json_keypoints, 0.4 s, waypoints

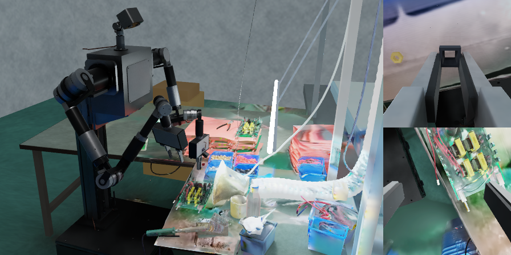R 359 -190 220, 11 29 -95, 94 -33 1, 58. L 364 109 39, 0 0 -100, -12 -99 0, 12. Camera 960 -1611 924, -33 88 -34, 94 35 0
{"right": {"points": [346.3, -224.6, 333.6, 322.7, -176.8, 219.3, 396.0, -202.4, 219.8]}, "left": {"points": [364.1, 109.4, 159.5, 361.9, 93.5, 39.5, 365.7, 124.8, 39.4]}}

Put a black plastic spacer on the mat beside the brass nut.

{"right": {"points": [348.0, -222.4, 335.3, 324.4, -175.1, 220.7, 398.3, -200.9, 221.6]}, "left": {"points": [364.4, 108.5, 137.8, 362.2, 93.5, 17.9, 365.7, 122.4, 17.7]}}
